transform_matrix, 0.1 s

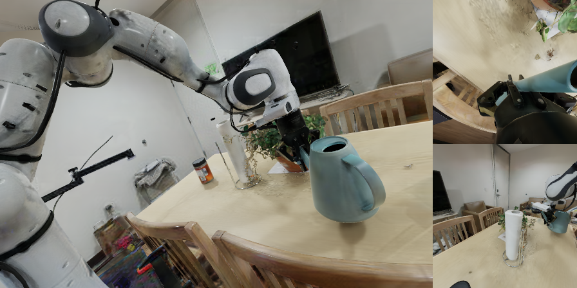R 640 -131 124, -4 -9 -99, 91 -41 0, 23. Camera 163 -541 429, 47 85 -22, 76 -52 -39
matrix: 0.406 0.913 -0.044 0.640 0.908 -0.408 -0.094 -0.131 -0.104 -0.002 -0.995 0.124; gripper: 0.023

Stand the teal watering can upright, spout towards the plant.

matrix: 0.645 0.759 -0.090 0.658 0.751 -0.651 -0.106 -0.128 -0.139 0.001 -0.990 0.117; gripper: 0.000
